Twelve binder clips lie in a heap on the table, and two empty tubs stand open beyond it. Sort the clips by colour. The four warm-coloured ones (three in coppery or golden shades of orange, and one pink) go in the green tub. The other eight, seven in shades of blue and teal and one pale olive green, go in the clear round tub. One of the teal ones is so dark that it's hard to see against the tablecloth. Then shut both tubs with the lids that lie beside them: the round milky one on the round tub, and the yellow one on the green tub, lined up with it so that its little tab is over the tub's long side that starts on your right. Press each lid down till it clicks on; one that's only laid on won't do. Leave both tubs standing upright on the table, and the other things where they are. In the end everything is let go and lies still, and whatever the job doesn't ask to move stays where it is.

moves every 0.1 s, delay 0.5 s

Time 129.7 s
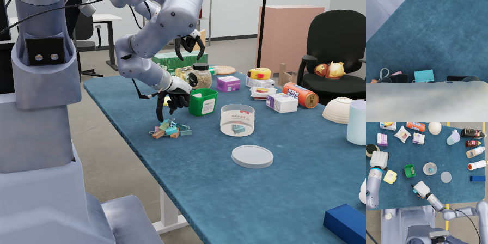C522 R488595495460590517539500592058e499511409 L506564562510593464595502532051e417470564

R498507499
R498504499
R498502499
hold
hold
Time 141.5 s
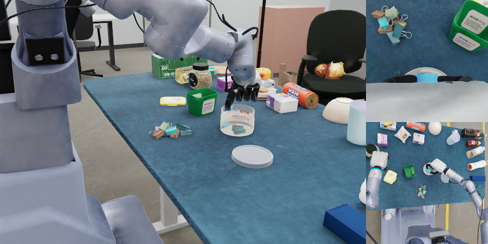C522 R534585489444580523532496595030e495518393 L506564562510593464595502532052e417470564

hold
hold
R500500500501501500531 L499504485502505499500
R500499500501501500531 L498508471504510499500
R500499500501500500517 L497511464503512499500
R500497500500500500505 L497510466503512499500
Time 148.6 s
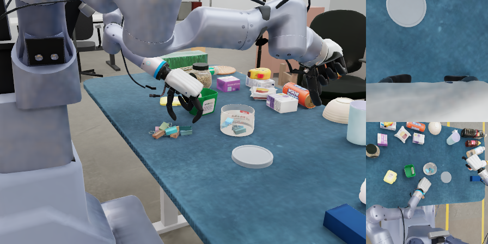C522 R577560437501599516535485592050e489512369 L501592486493597478595500467051e442504546

L500499498
hold
hold
hold
L497499491507497497496
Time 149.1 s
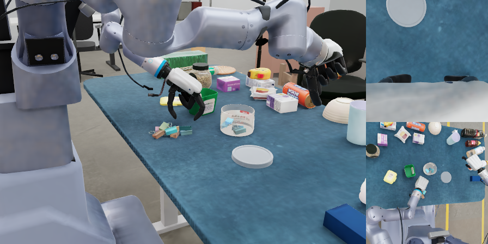C522 R577560437501599516535485592050e489512369 L502591488493594468599501484051e440507546

L495497484513494494500
L495497482507496496500
L501505493505497497500
L505510501508496496500
L505510499508497497500
L504507499505498498500
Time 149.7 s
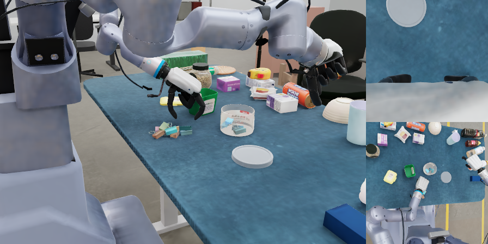C522 R577560437501599516535485592050e489512369 L502591487498597475599499487051e441509543

L504505501502499498500
L504505501e505499493
L503507501e506497493
L504507500
L503506500
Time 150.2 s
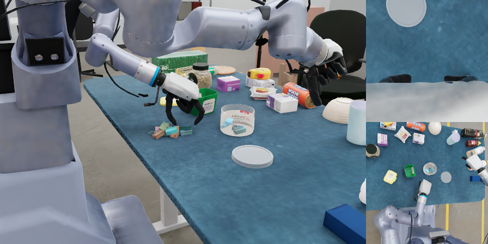C522 R577560437501599516535485592051e489512369 L502594483504599487600495492051e444518532

L502503500
hold
hold
hold
L500500500500500500491
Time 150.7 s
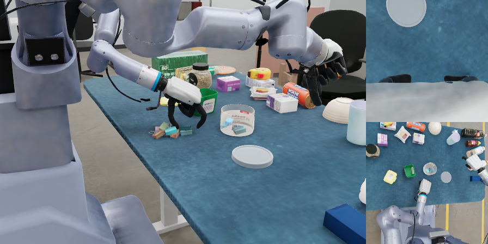C522 R577560437501599516535485592051e489512369 L504597483506599488600493493051e446518529

L499501500500500500491
L499501500500500500481
L499501501501500500481
L500500501501500500481
L500500501500500500483
L500500501500500500491
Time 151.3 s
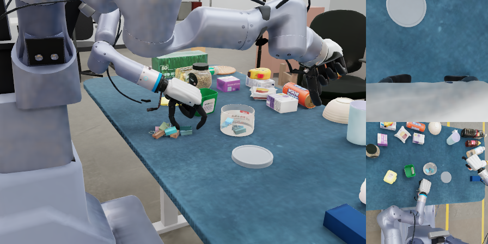C522 R577560437501599516535485592051e489512369 L504597483506599488600493493045e446518529

L504477501498501500491
L508454501497503501491
L527449502495504500490
L539458503493505500490
L541473505495504500490
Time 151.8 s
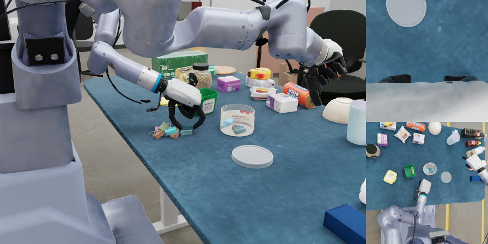C522 R577560437501599516535485592051e489512369 L503597483506599488600493493031e446517529

L539484506496503500490
L536489505496503501490
L525492505
L526494504498502500490
L530497503497503500490
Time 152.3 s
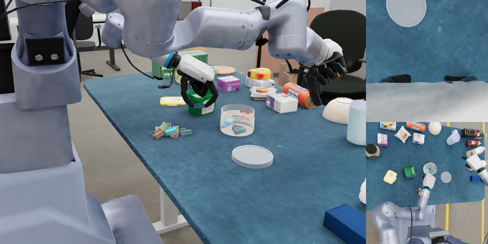C522 R577560437501599516535485592051e489512369 L514580485503598481599495487031e450503537

L533495506497502499490
L525496504498502500490
L515504501
L508511500498501500490
L504513500
